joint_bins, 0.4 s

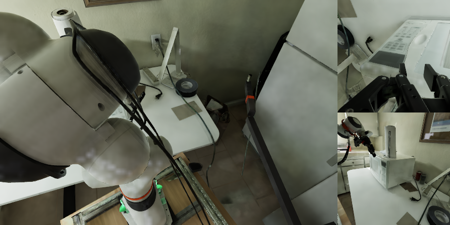R joints -13 -26 33 -144 -27 124 47, 439 37 331, 23 -53 -82, 33 83 -45, 33. Camera -275 27 862, 58 -34 -74, -51 -86 0

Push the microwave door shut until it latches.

129 126 128 128 128 127 127 254
